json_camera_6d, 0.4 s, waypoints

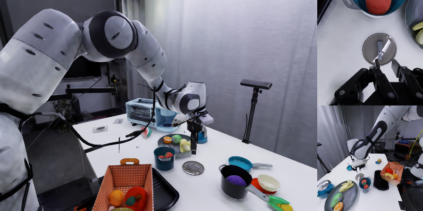R 179 226 809, 3 96 28, 28 -28 92, 32. Camera 552, -3 -96 -27
{"arm": {"position": [0.179, 0.226, 0.809], "rotation": [-0.959, -0.049, 0.280, 0.283, -0.278, 0.918], "gripper": 0.032}}

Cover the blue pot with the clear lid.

{"arm": {"position": [0.184, 0.307, 0.833], "rotation": [-0.946, -0.066, 0.317, 0.323, -0.266, 0.908], "gripper": 0.032}}
